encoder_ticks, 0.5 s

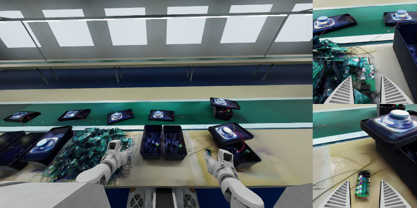R joints -128 10 -2 -148 2 -37 -14, 193 -297 53, 74 -26 -62, -32 -95 1, 59. L joints 119 5 -3 -150 -6 50 1, 241 238 65, 77 -2 -64, -4 -100 -2, 56. Base. Camera -116 28 654, 83 2 -56, 1 -100 -2
589,2161,2028,369,2070,1630,1884,59,3406,2110,2011,345,1982,2617,2059,56,0,0,2048

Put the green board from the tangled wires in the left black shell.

694,2152,2033,445,2120,1593,1808,60,3328,2117,2020,429,1982,2613,2056,57,0,0,2048
